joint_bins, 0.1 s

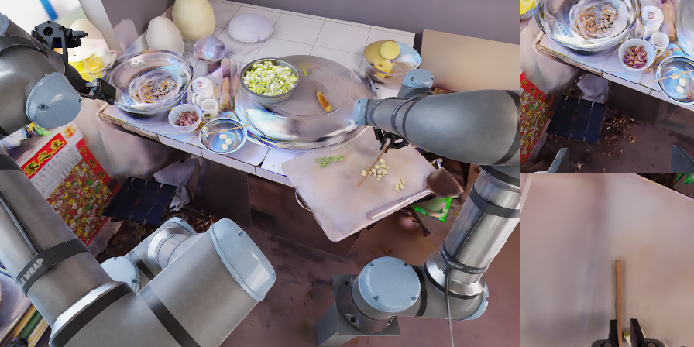R joints -93 -110 -111 -49 90 37, 529 -477 58, 0 0 -100, -65 -76 0, 15. L joints -44 -53 -110 -86 70 42, 372 376 435, 47 0 -88, 1 -100 0, 88. Camera -193 -28 940, 57 1 -82, 0 -100 -1

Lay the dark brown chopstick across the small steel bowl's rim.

128 127 127 130 128 127 46 128 128 128 128 128 128 255
